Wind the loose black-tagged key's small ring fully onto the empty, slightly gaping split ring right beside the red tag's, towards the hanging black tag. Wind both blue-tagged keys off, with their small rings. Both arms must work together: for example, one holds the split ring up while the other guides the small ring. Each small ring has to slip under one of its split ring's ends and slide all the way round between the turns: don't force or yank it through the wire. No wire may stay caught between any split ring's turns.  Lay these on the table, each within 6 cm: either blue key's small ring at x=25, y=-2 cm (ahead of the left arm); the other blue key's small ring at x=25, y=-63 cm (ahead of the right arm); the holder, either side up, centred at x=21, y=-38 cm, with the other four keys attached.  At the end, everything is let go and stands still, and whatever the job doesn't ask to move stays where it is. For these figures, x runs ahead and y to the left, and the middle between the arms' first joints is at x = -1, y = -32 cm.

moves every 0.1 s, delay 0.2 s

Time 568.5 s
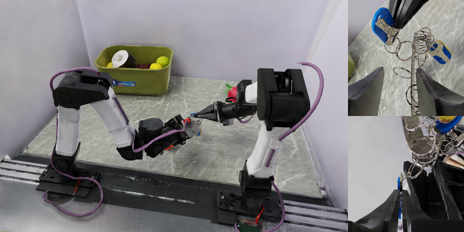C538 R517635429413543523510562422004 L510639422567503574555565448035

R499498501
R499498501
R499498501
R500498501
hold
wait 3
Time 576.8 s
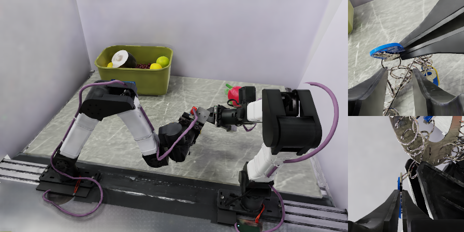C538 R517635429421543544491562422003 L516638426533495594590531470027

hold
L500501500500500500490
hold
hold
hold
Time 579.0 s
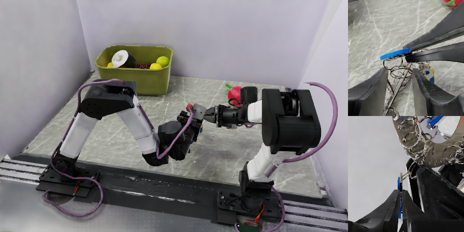C538 R518633429420539546493569428004 L516637427533495594593519469027

R501503497 L497505498498501496490
R500502498 L497506498498501497490
R500502498 L497506498498501497490
R500502498 L497506498498501497490
R499502498 L496506498498501497490
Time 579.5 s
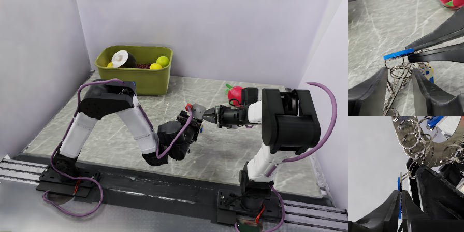C538 R518633429420538546492570429004 L516637427533495594593518468027

R499502498 L496506498498501497490
R499502498 L497506498498501497490
R500502498 L496506498498501497490
R500502498 L497506498498501497490
R499502498 L496506498498501497490
R499502498 L496506498498501497490
R501502498501498500497 L496506498
R503503498504497500497 L497506498499501498490
R504503497506496500497 L496506498499501499490
R504503497508495500497 L496506498
R504504498509496499497 L496506498499500500490
R504504498510496499497 L495506499
R505505498511497500497 L495506499
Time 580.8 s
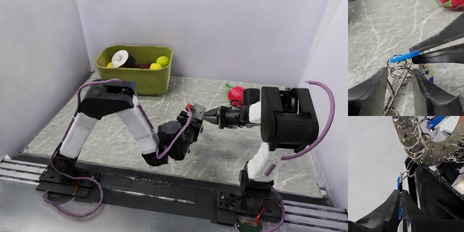C538 R519634428418535544494573432004 L517637427534495594593518467027

R505505499511498501497 L495505499
R504506500511499502497 L495505499
R504505500511499503497 L495505499
R504506501511500503497 L495505499
R504506501510501503497 L494505500
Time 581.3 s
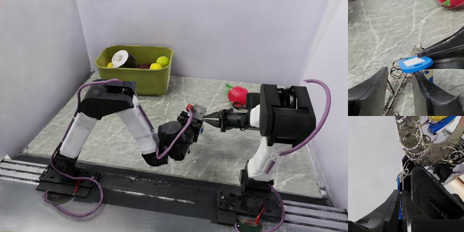C538 R521635427415528545495580441004 L517637426535495594592519466027

R503505502507502502497 L494504500
R502504503503503500497 L494504500
R502503504501503500497 L494504501
R502503504499503499497 L494504501
R502504504499503499497 L494504501
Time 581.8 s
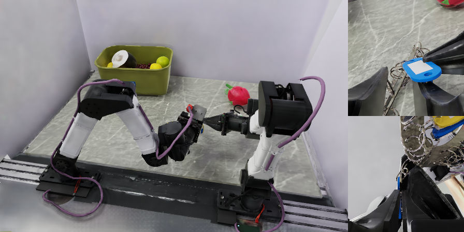C538 R521635426413519546492586450004 L517637426536495593592520466027

R502504504498503499497 L494504501
R501504504498503499497 L494504501
R501504504498503499497 L494504501
R501504504499503499497 L494504501
R501504504499503499497 L494504501
R501503504499503499497 L494504501
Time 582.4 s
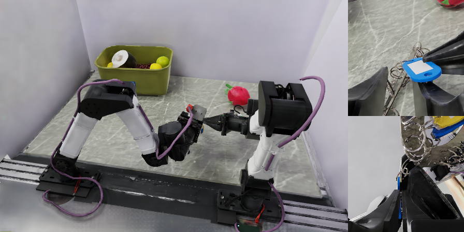C538 R521635426413519546492586449004 L517637426536495593592519466027

R501503504499503499497 L494504501
R501503503 L494504501
R501502502 L494504501
R501501501 L494504501
L494504501
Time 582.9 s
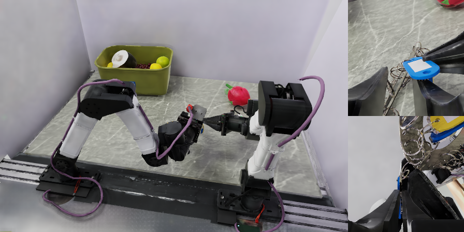C538 R522636427414519548491585449004 L517637426536495593592519466027

L494504501
L494504501
L494504501
R502499500501500500497 L494504501
R503499500502500500497 L494504501
R505499500 L494504501
R506498500504500500497 L494504501
R505498499504500500497 L494504501
R505498500504500500497 L494504501
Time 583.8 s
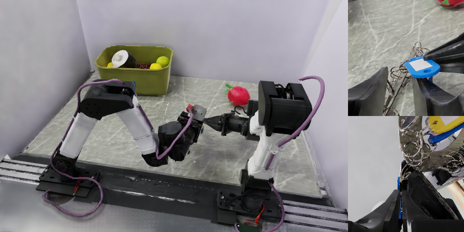C538 R522636427415520548491585449004 L517637426536495593592520466027

R504498500503500500497 L493504501
R503498500 L493504501
R503498500 L493504501
R503498500 L493504501
R502498501 L493504501
R502498501 L493503501499497499490
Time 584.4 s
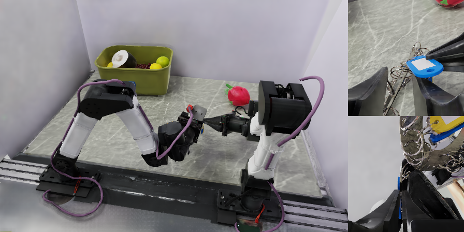C538 R523636427415519549490586450004 L518637426537495593592520465027

R502498501 L493503502499497499490
R501498501 L493503502499497499490
R501498501 L493503502499497499490
R501498501 L492503502499497499490
R501498501 L493503502499497500490
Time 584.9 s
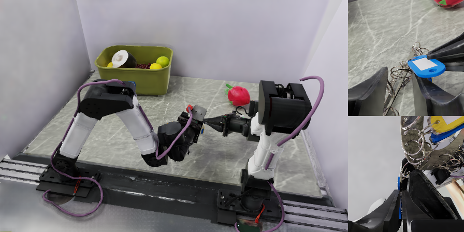C538 R523636427415518549491586451003 L518638426537495593591519464027

R501498501 L493503502499497500490
R501498502 L493503502499496500490
R500498502 L493503502499496500490
R500499502 L493503502499496500490
R500499502 L495502501499496500514
R500499502 L497501500499496500500
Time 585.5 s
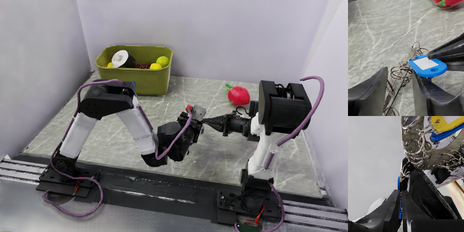C538 R523636427414518549490587451003 L518637426537495593591518464027

R499499502 L497501500499497501500
R496499499 L501496499501498502491
R496499499 L504489499502500500493
R496499498 L506485498502501499495
R496498499496498499497 L507484498502502498500
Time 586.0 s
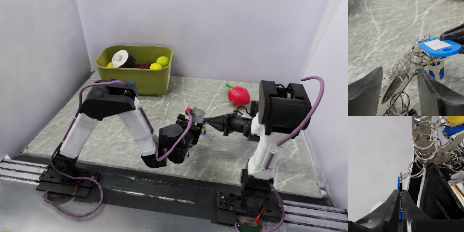C538 R524636428416518551490587452004 L515642426533498594593520468032

R495497500494498498497 L508482498502502498500
R494496500491498497497 L508482498502502497500
R493497499490499496497 L508481498502502497500
R493500497488499496497 L508481498502502497500
R492502496486500496497 L508482498502502496500
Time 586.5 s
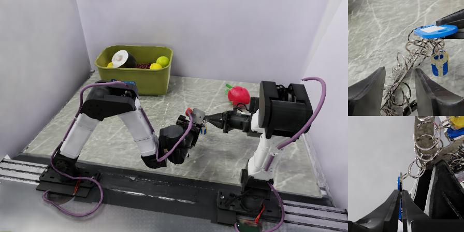C538 R524634429416521550491586449004 L515642426532498595593521469032

R493503496486500496497 L507483498502502496500
R493503496487500496497 L505487498501502496500
R493504496488501496497 L503490498501502497500
R493504496488501496497 L503492498500502498500
R493504496488502496497 L502493498
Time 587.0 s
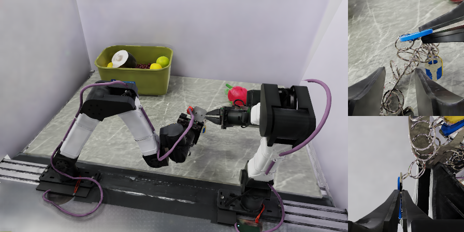C538 R522633430417531547494579438004 L516640427532497595593520469032

R494503498488503496497 L502495499
R496503498490502497497
R497502497492502499497 L501503500
R498502497494501500497 L500504500
R498501496496500500497 L500504500
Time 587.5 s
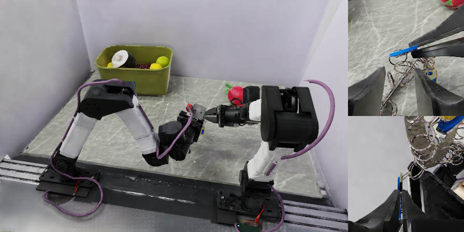C538 R520634430420539546496573431004 L517637426533495594593518468032

R498500496497500500497 L500504500
R498500496 L500504500
R498499497 L500503500
R498499498 L500502500
R499499498
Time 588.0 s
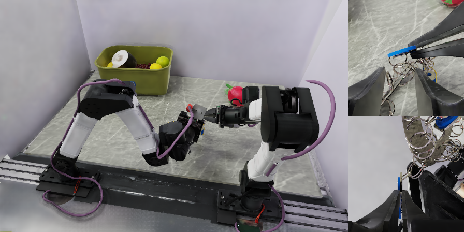C538 R520635430421541545496570429004 L517638426533496594593519468032

hold
hold
hold
hold
hold
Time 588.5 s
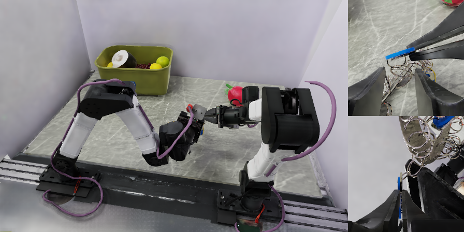C538 R520635429421542545496569428004 L517638426534496594593519468032

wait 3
L500501500503501506500
L500501500507503512500
L501501501509505517500
L501502501511506520500
L500505501512506523500
L499506500513506524500
L497508501510505519500
L496510501507503514500
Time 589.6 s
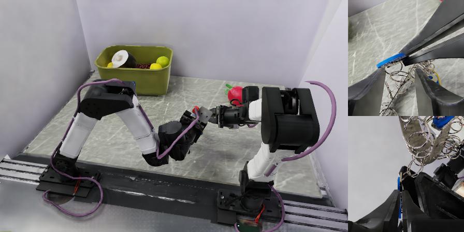C538 R520635429421542545496569428004 L518636426539494592587536465032

L496511501504502509500
L496510502503501506500
L496510502502501505500
L495511502502501505500
L496510502501500504500
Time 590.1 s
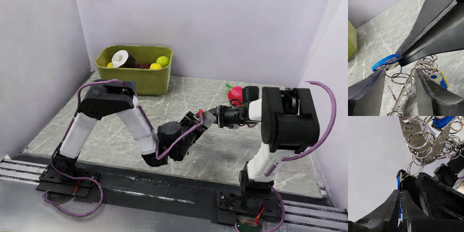C538 R520635429421542545496569428004 L519636426543493590581548465032

L497508502
L499504502
L499500502
L499498502
L499498501
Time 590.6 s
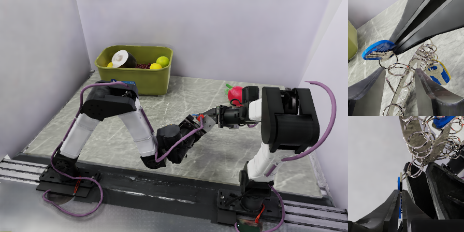C538 R520635429421542545496569428004 L518639426544493589578552465032

L499498500
L499498500
L499498500
L499498500
hold
L499498500
hold
L500498501
L501497502
L501496503
L502496504
L502496503
L502496502
L503496501
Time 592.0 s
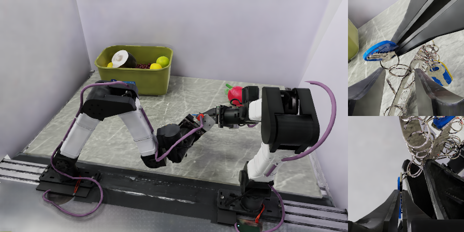C538 R519634429421541545496570428004 L517639427544493590578552466032

L503496500
L503496500
L503496500
L503496500
L503495500
L502495500
L502495500
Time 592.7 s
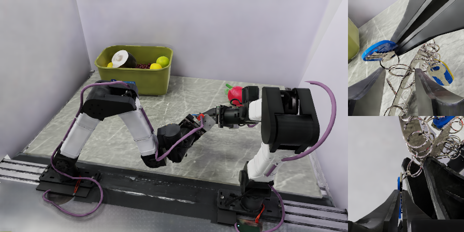C538 R519634429421541545496570428004 L517639427543494590578553466032

L501496500
L501496500
L501497500
L501497500
L501498499
L501498500
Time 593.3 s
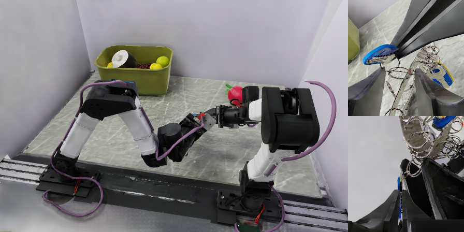C538 R519634429421541545496570429004 L518639427543494590578552466032

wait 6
R501501500502499500497 L501500499500501500495
R501501500504498500497 L500501499500501500495
R501501500505497500497 L500501499500501500494
R500501498506496500497 L501502498
R499501498505496501497 L501502498
R499501498503497501497 L501502498
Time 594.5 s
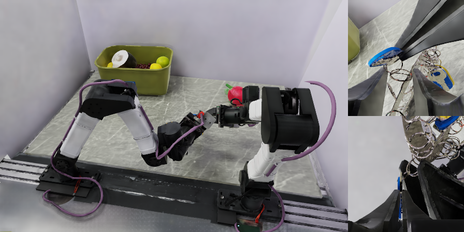C538 R520634429421541545496571430004 L518638427543493590579551466027

R498501497502497501497 L501502499
R498501497502498501497 L501502499
R498501497502498501497 L501502499
R499501497 L500502499500501500495
R499502496 L500502499500501500495
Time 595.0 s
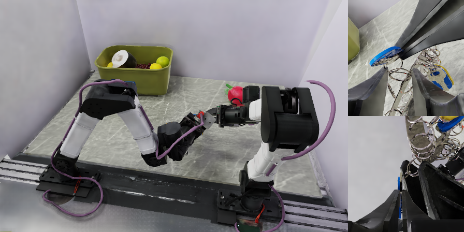C538 R520634430420540546497573432004 L518638427543493590579551466026

R499503496 L500502499
R499503497 L500502499
R499503497 L499502499
R499503497 L499502499
R499503498 L499502500
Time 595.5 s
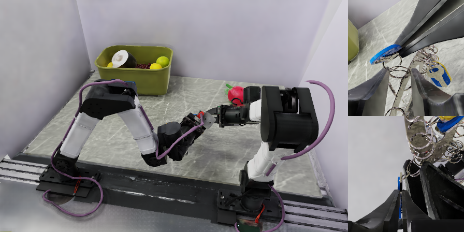C538 R520634430420538546497575434004 L518638427543493590579551466024

R499503498 L499502500
R499503498 L499502500
R499503498
R499503499
R499502499 L500501500500499501494
L500501500500499501494
L500501500500499501494
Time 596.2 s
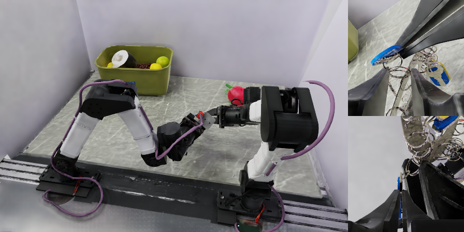C538 R520634429419537546497575434004 L518638427544493590579551465024

L500501501500499501504
hold
L500501501500499501490
hold
hold
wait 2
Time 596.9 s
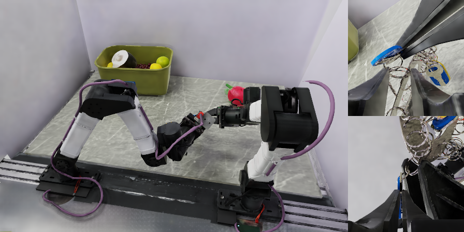C538 R520634429419538545497574433004 L518638427543493590579551466024

hold
hold
hold
hold
hold
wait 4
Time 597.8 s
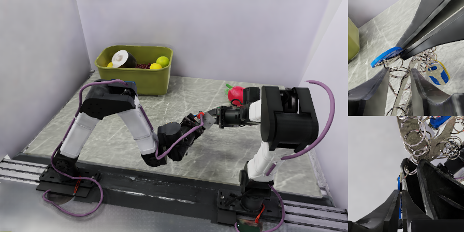C538 R520634429419538545497574433004 L518638427543494590579551466024

hold
R502499500504501499497
R503499499508502498497
R505499499512504497497
R506498499514505496497
R507498500515506495497
R508498501516506494497 L500498501
R508499501517507494497 L499498502
